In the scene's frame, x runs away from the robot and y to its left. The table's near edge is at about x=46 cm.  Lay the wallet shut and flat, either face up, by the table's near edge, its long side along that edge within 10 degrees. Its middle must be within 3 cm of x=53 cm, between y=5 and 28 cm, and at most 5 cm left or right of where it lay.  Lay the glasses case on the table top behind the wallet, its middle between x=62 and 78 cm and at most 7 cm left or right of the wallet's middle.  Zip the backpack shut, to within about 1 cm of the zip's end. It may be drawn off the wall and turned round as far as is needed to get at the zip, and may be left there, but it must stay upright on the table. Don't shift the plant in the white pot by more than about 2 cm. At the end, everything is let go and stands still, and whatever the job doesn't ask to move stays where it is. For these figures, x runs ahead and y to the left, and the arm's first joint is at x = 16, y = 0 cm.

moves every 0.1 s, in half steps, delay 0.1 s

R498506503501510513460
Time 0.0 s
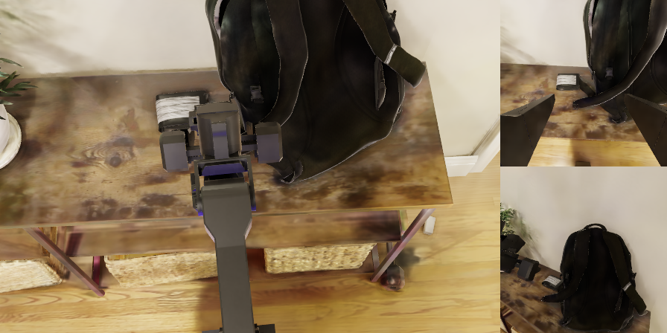C567 R486728371494565576600499509087

R494512506502520527460
R494514506502526534460
R494512506502526534479
R494514506501526532500
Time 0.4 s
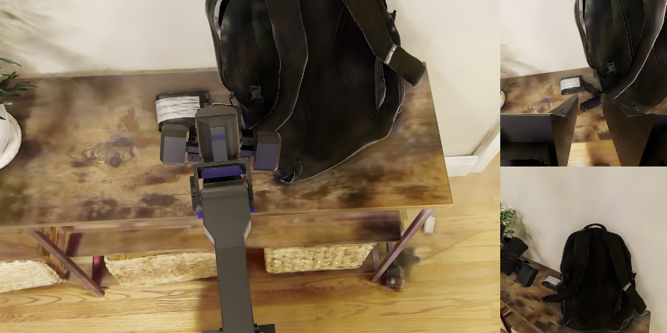C567 R485731372493563577598519493029

R493514507501526532500
R494514506500526533500
R494514506502526534500
R493516507503526533500
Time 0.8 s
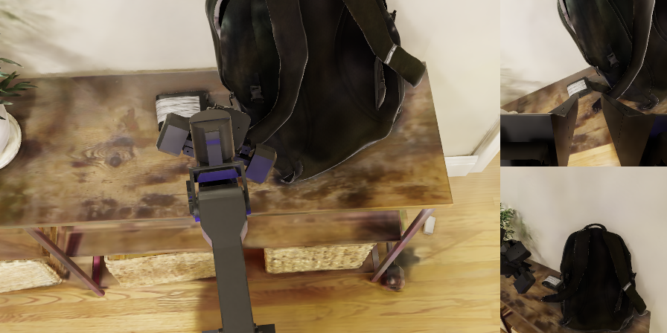C567 R484734374494562579588540475028

R495516508503526533500
R493514507502526534500
R494510506502526534500
R494514506500526533500
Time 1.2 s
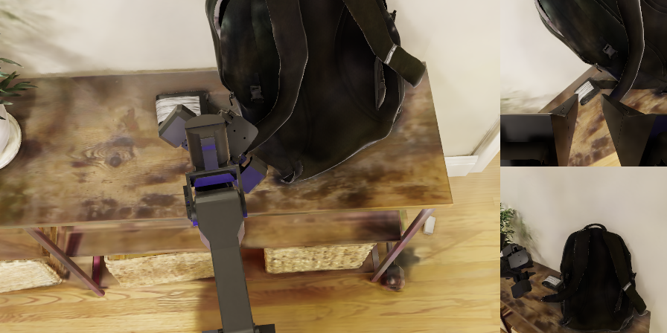C567 R483738376496559581569560459028

R494516506501526532500
R493516507501526532500
R493514507503526533500
R496514507502526534500
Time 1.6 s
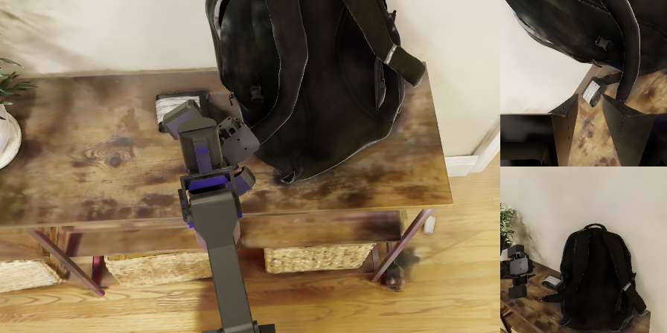C567 R481740377498558582549572450028

R496514507502526534500
R497512508502526534500
R496512510503526533500
R499516509501526532500
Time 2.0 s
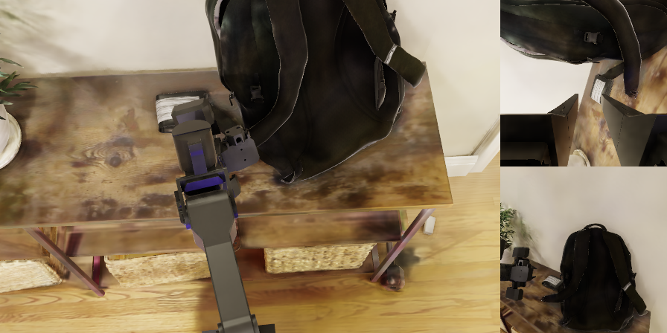C567 R481743379501557582521580445028

R497516508500524533500
R501512510502524534500
R500516512505524534500
R501516513506524535500
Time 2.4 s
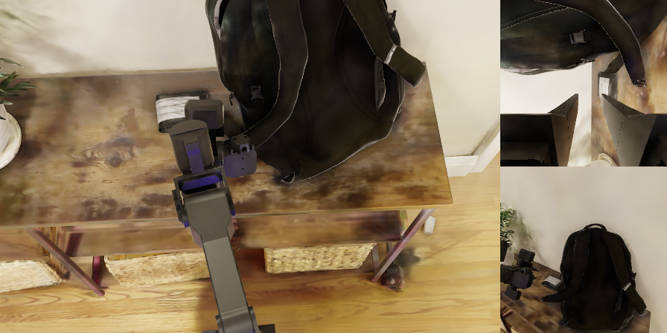C567 R481746381503556583493583445028

R501516513506524535500
R505516515506524535500
R505516515507522533500
R506514516507522533500
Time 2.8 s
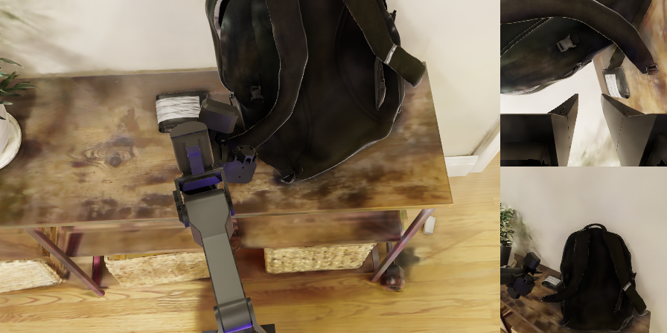C567 R482749384504553585465580452028

R508514514507524533500
R509514515506524535500
R508514517508524536500
R508514517508522536500
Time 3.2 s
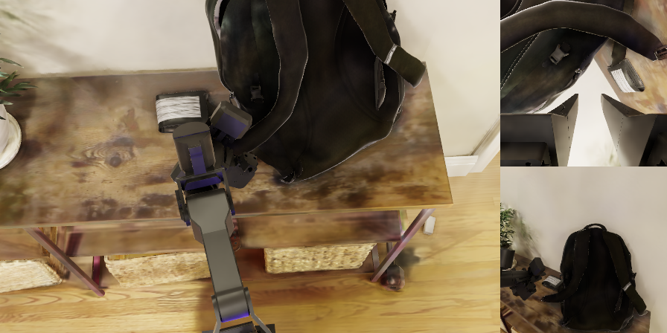C567 R484753387507549587437569466028

R508516514507522533500
R506506509504514519500
R504506509505512518500
R505506510506514520500
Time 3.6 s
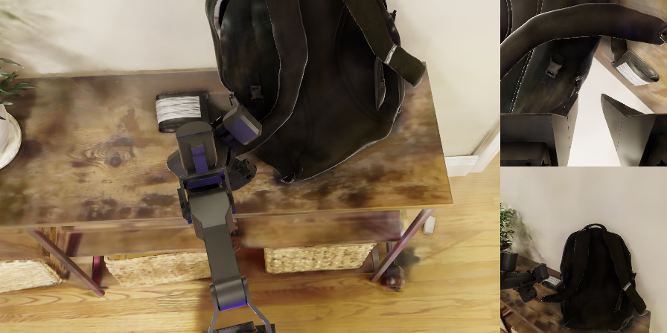C567 R485755389509547588423560476028

R505510510505516522500
R505508508503514521500
R505508508504512519500
R504508509503512518500
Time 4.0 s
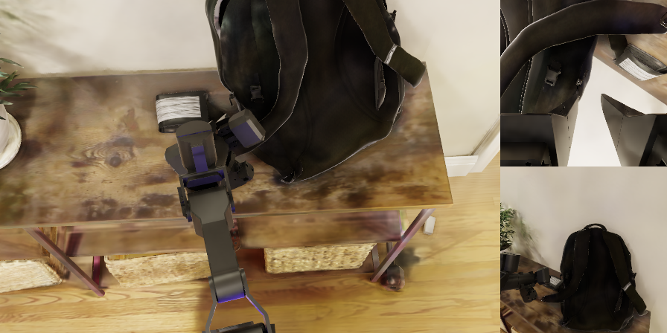C567 R486757391512546588414548486028

R502506508504510517500
R505502508503510514500
R504504505503510514500
R503506507503508514500
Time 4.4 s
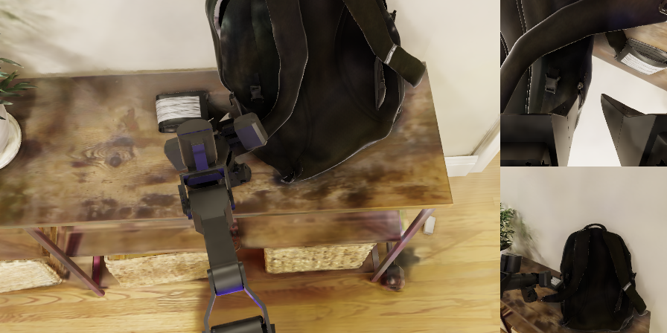C567 R487758392513546588409541492028

R503504507503508514500
R503504507504508512500
R501502503502506508500
R502502504502506508500
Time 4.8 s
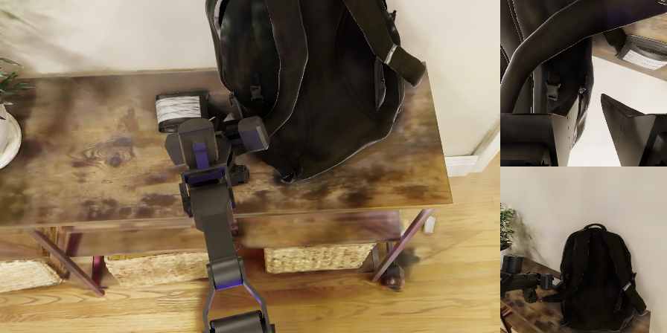C567 R487759394515546588406534498028

R503504507502508511500
R503506507503510514500
R503504507505510515500
R502500508505508515500
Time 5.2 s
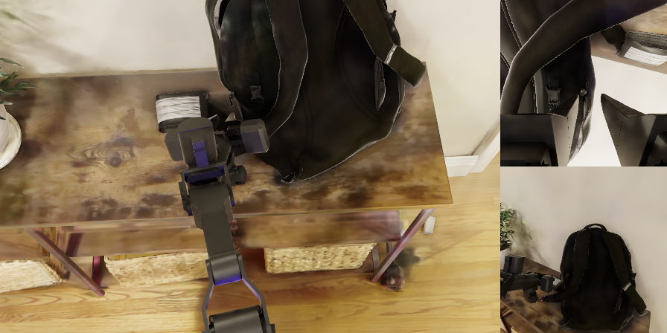C567 R488760395516545588404526504028

R501502503501506510500
R500500500
hold
hold
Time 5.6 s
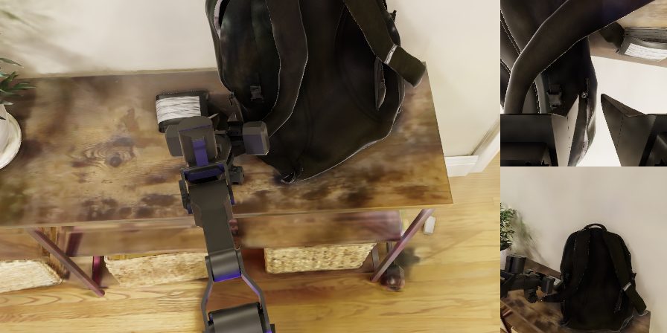C567 R488760395517546587403522507028

hold
R502506508501500498486
R505512515500500500486
R503514518
R501510513500500500506
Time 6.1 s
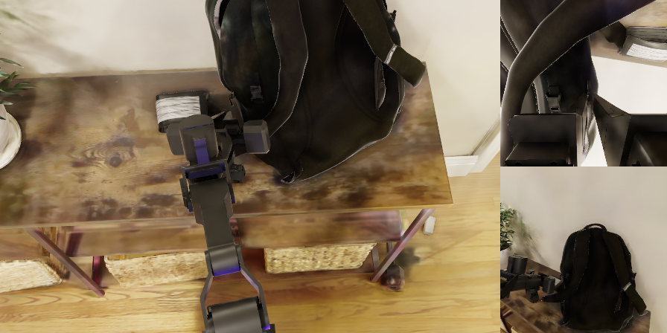C567 R489762398517546587403522508015

R500508512
R501510513
R501510513
R502508511
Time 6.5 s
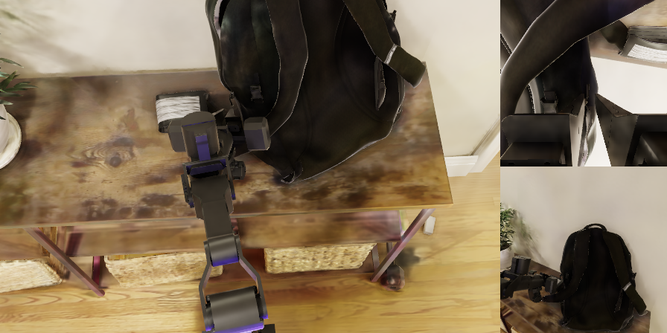C567 R489764400517546587403522508013

R504508509
R502504508
R500504507
R502506508
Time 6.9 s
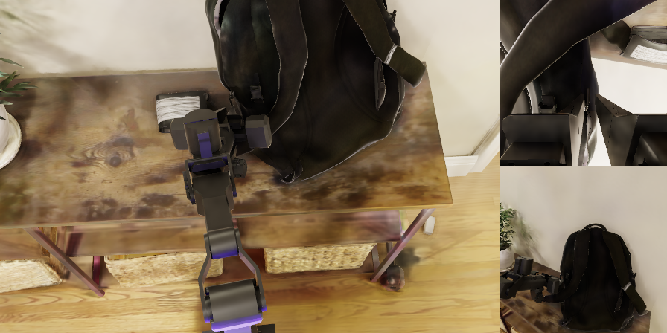C567 R490765401517546587403522508013

R502504508
R502502508
R499502509
R501504510
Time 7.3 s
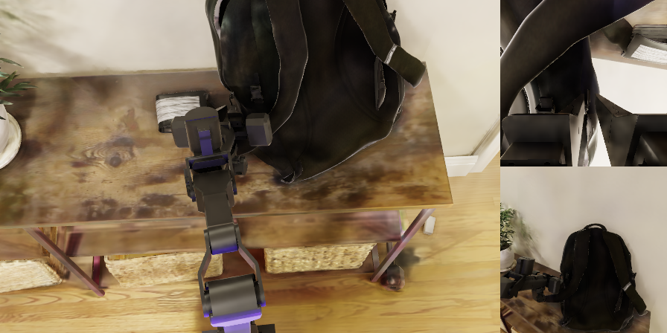C567 R490766403517546587403522508013

R501504510
R502504508
R502504508
R503504507
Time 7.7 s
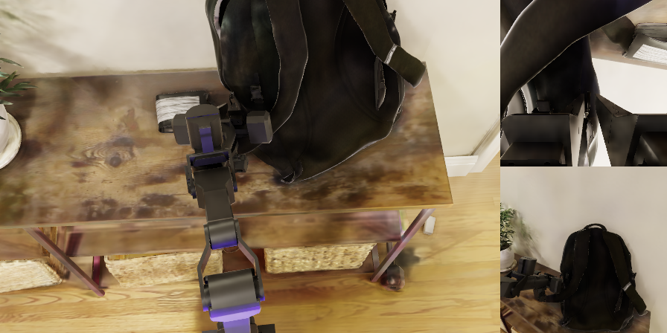C567 R490767404517546587403522508013

R500504507
R498500506
R501502503500500500487
R502500501500500500487
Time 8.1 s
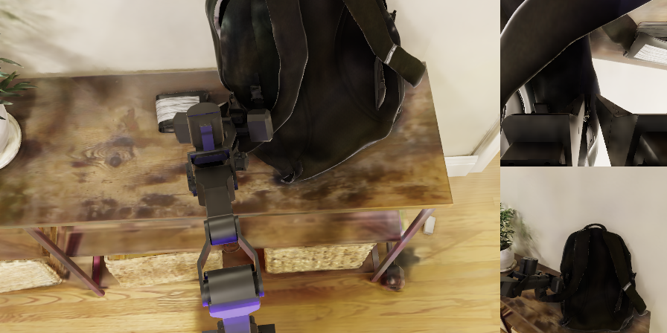C567 R491767405517545587403522508004

hold
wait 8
R499500487
R499498476500496500497
R502502468
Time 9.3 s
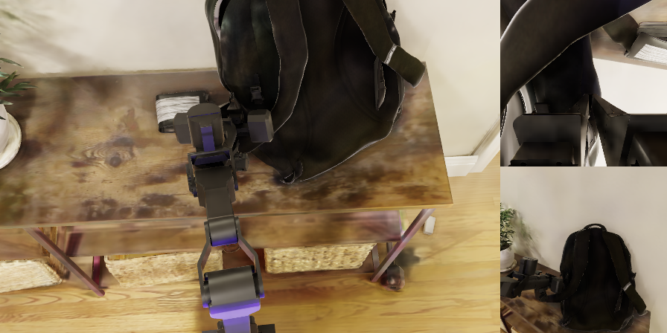C567 R491767403517546587403522507004

R499502468500496500497
R499500468
R501498479
R501500479500496500497
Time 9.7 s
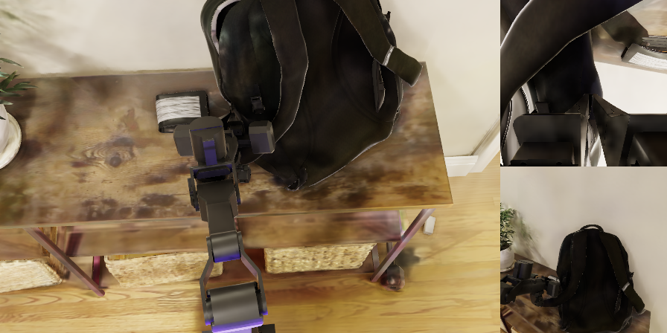C567 R491767398515545588403522506004

R502502475
R500500469500496500497
R499502468500496500497
R502500468500496500497
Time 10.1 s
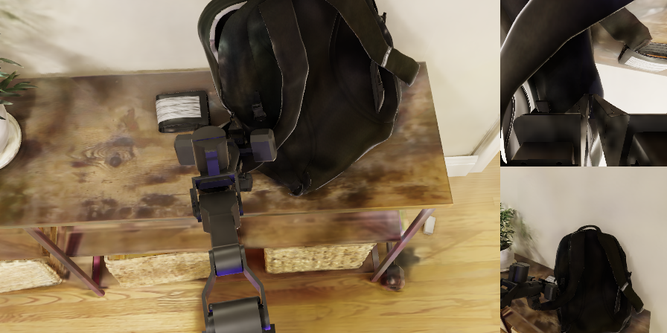C567 R491767393513545588402522503004

R501500479
R501500479500496500497
R502500475
R503502469500496500497
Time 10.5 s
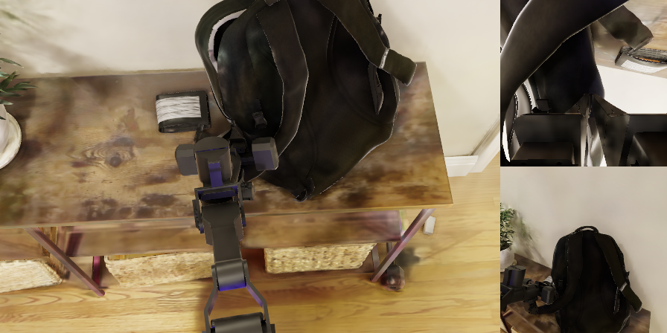C567 R492767387511545589402521501004

R503502469500496500497
R503502469500494500497
R501500479
R501500479
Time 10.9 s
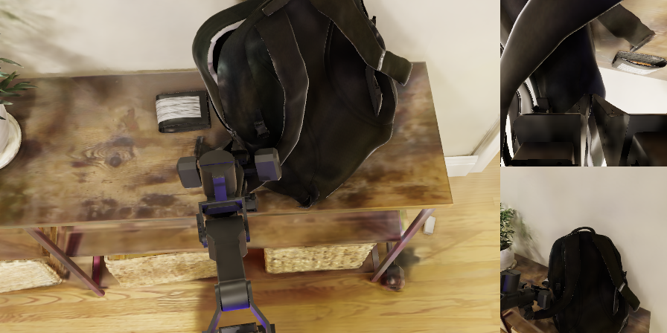C567 R492767383508545589402521498004

R503502473
R506502468500496500497
R508502469
R507502471
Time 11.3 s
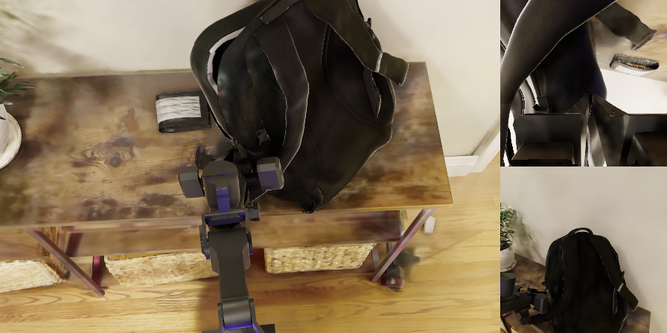C567 R493767378506545589402521496004

R504502479498498499497
R507500478
R506500475
R508500472500498500497
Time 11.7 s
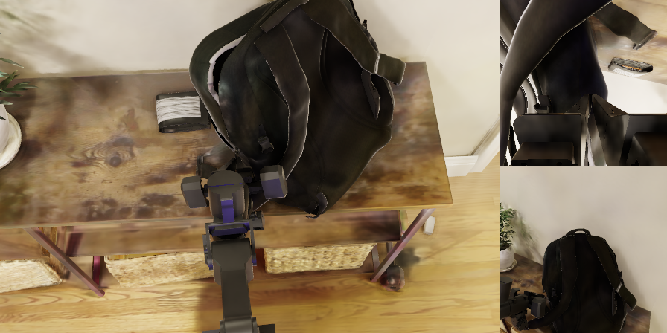C567 R494767373505545589402521495004

R509502470
R509502470500496500497
R507502478
R508502479
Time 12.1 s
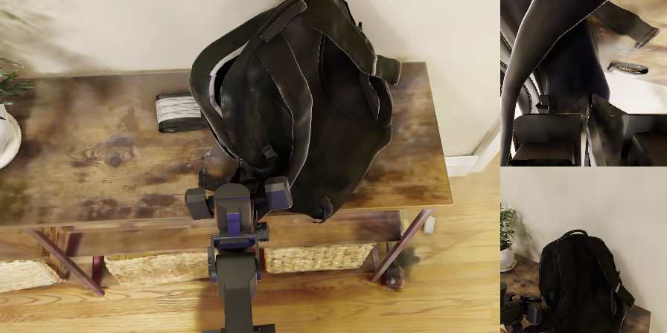C567 R496767368503545589402521493004

R511500476
R513502473
R514502471
R513502473
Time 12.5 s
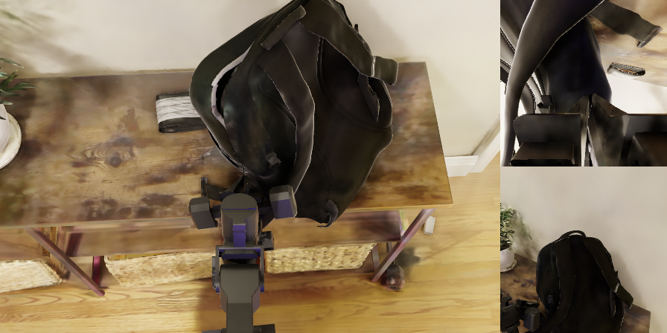C567 R498766363503545589402521493003

R507502481
R509502482
R512502477500502500497
R517502473
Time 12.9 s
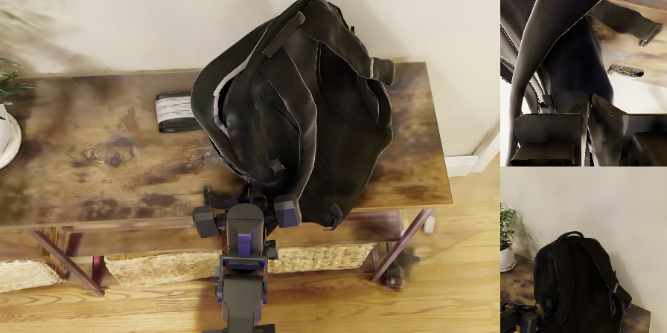C567 R500766359503545589402520493003

R517500473500504500497
R515502472
R509502482
R512502484500504500497
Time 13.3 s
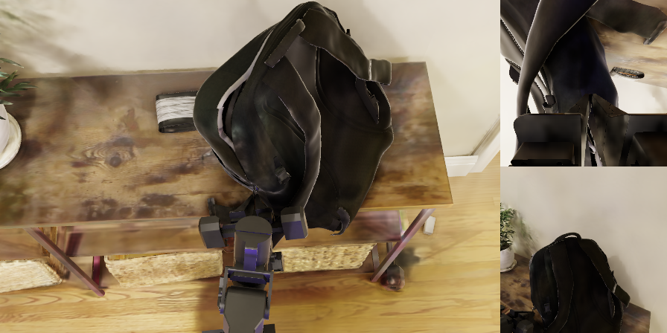C567 R503766355505545589402520495003

R517502480500506500497
R522502476500508500497
R522500476500508500497
R522500476500508500497
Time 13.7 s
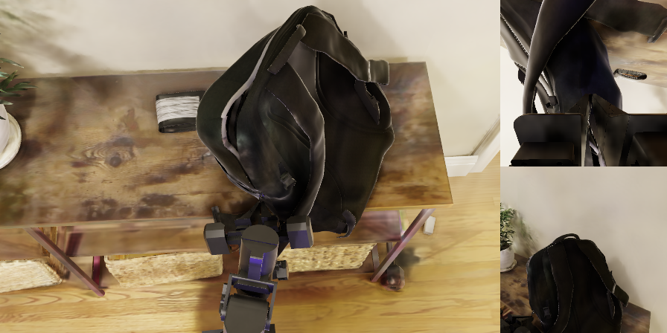C567 R506767351508545589402520499003

R514502485
R515500488500504500497
R521500485500508500497
R526502481500510500497
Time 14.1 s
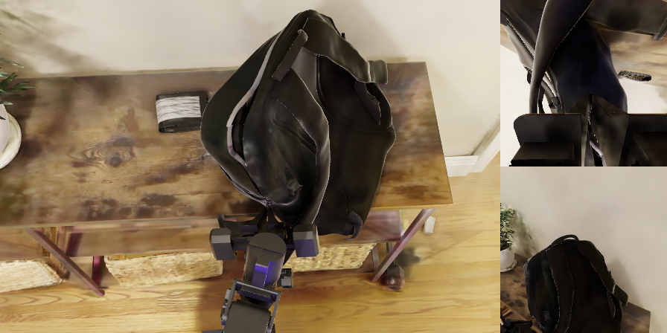C567 R509767348511545589402519503003

R526500481500510500497
R526500481500510500497
R515500488500506500497
R518500490499508497497
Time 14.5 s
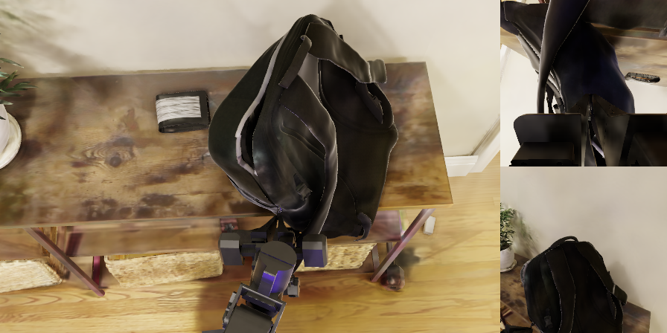C567 R514767344517545588402519509003

R525500490501510498497
R532498487501510498497
R529498488500510500497
R527498487500510500497
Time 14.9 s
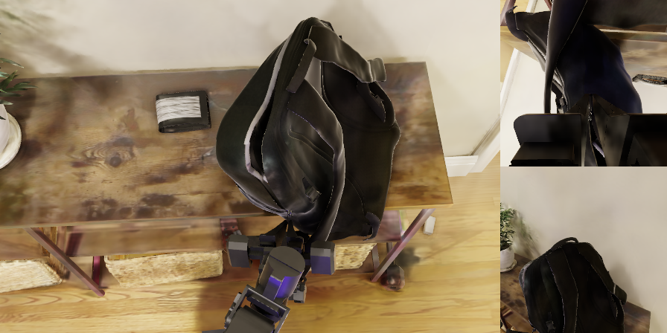C567 R519767342522545587403520514003

R520498491501508498497
R520498494499506497497
R525498494499506497497
R531496492500508496497
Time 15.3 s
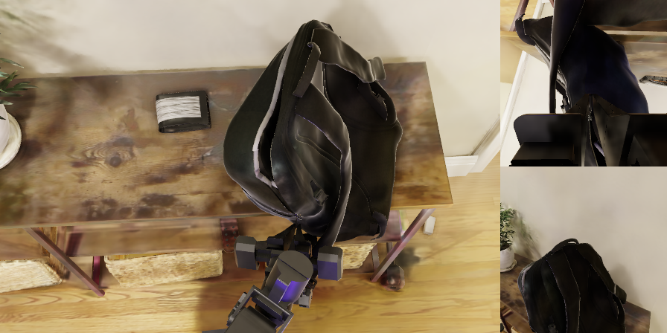C567 R523767341527545585404520519003

R531496492500510496497
R531498492499510497497
R520498494499506497497
R522498495499506497497
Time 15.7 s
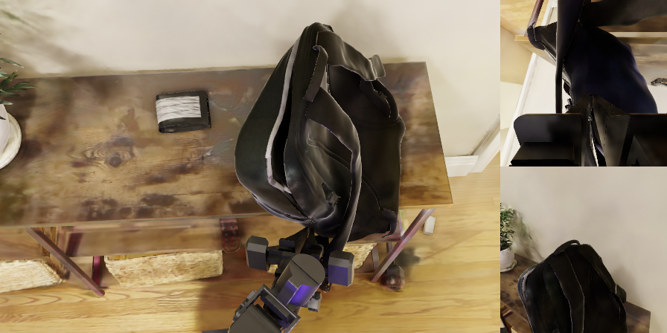C567 R529767339532545583406522525003

R527500496499506494497
R532496494498508492497
R530496493497508493497
R525498494497506493497
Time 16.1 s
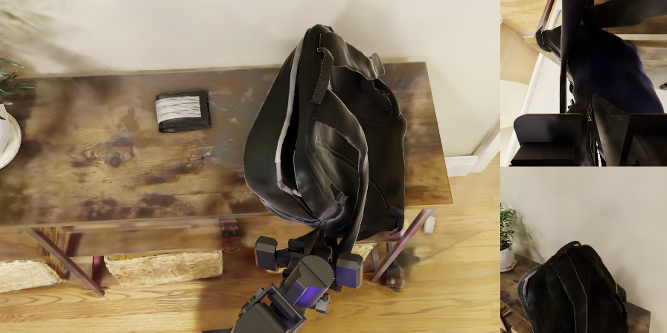C567 R533767338537545581407525528003

R525498494496504491497
R528496497496504488497
R531498496494504487497
R532496494494502487497
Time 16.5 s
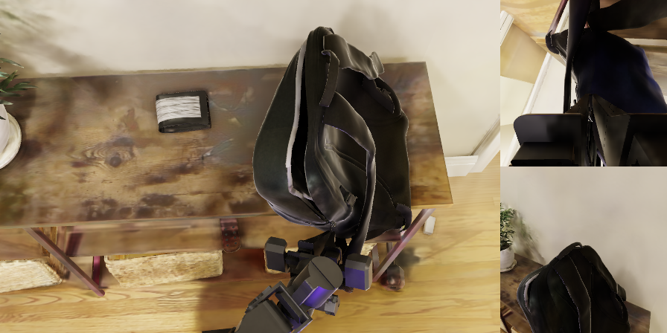C567 R539767337542545579410534529003

R522496495495502490497
R521498497494502491497
R527496498493502489497
R533496497492500486497
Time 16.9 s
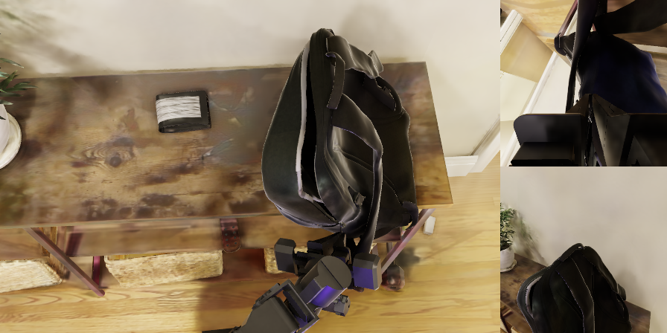C567 R544767337546546576413541527003

R532496499494500487497
R531496500493500489497
R531496500491500487497
R531496500492500486497
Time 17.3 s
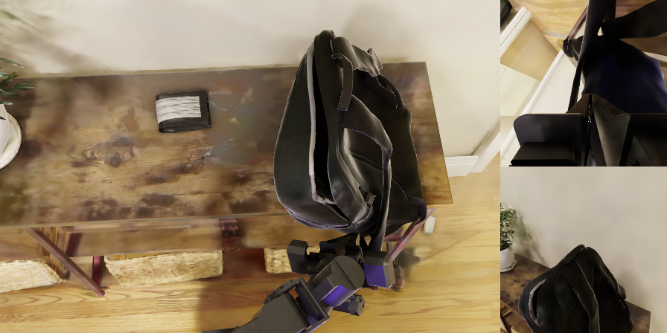C567 R549766337548546574416548525003

R526498500493500489497
R529496499493500489497
R532494499493500489497
R532494499491498487497
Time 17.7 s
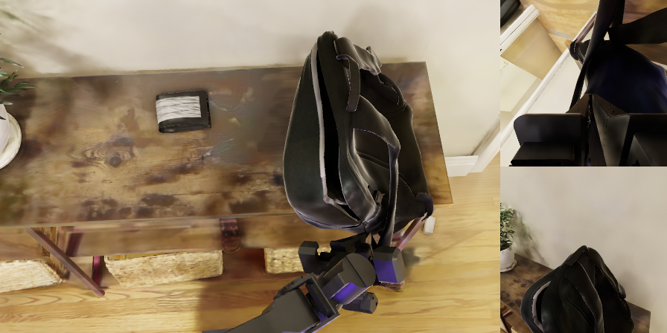C567 R555766337551546572420556522003

R525496502495498490497
R525496502493498489497
R529496499491500487497
R532494499491498487497
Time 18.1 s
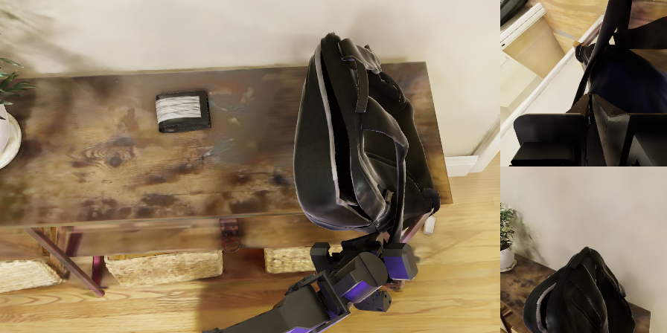C567 R560766337554546571424563516003

R525496502494498491497
R525498502492498490497
R527496503491498487497
R532494502490498486497
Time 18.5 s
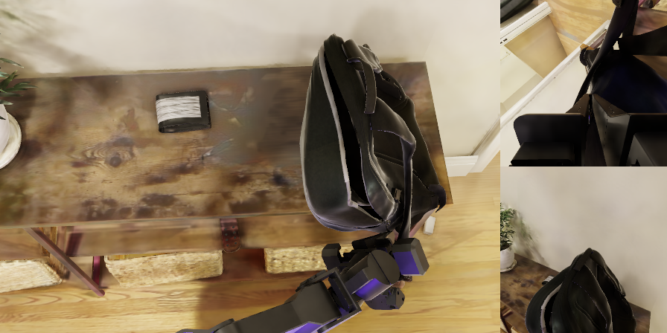C567 R565766337555546570428568512003

R525494502493498489497
R525494502495498490497
R528494504493496489497
R530494505489496488497
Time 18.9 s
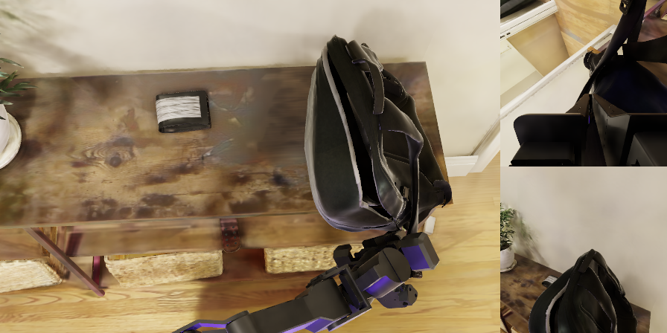C567 R570765338556546569433574506003

R524496503492498490497
R524496503492498490497
R527494505493496489497
R530496505490494486497
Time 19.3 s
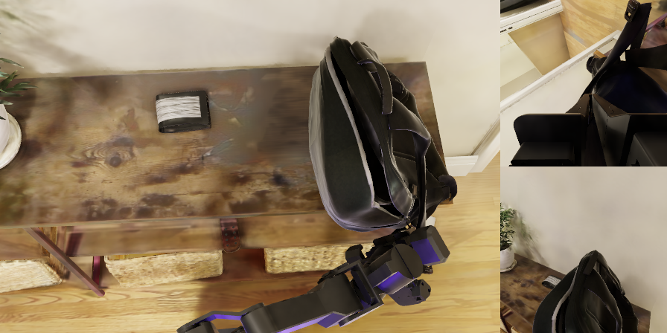C567 R575765339557546568439579498003

R523494505492496490497
R523494505492496490497
R527494505492496490497
R531494508490494486497
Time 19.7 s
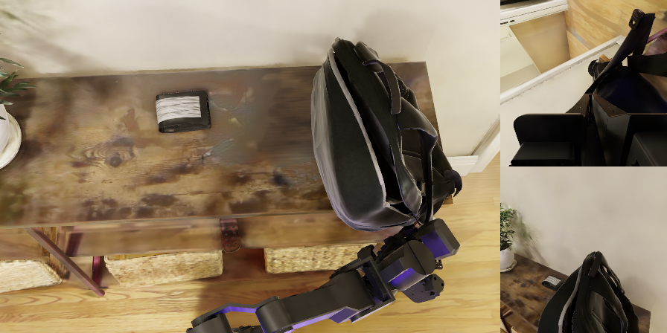C567 R580765340558546567443582492003

R523494505492496490497
R522494507492496490497
R525496509492496490497
R527494510491494487497
